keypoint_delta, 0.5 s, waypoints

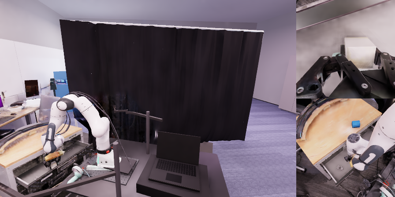R -873 935 1125, 3 100 2, -66 3 -75, 46. Camera 755, 0 24 97, 100 0 0

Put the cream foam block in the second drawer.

R488498495507502513482498477
